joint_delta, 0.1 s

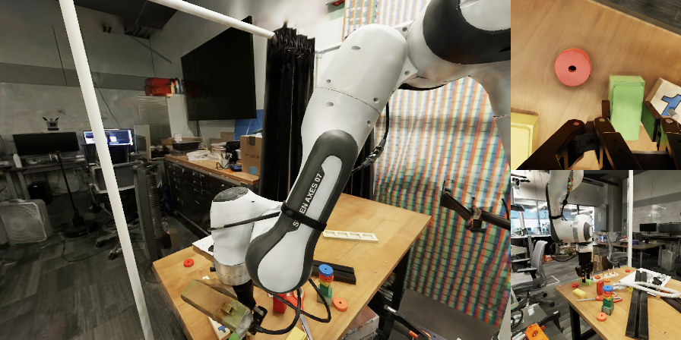R joints 13 20 17 -135 -16 154 116, 432 265 32, 1 0 -100, 96 29 1, 31. Camera 114 478 511, 73 -64 -24, -66 -75 -3

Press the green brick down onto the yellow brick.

R469389537443582449464469
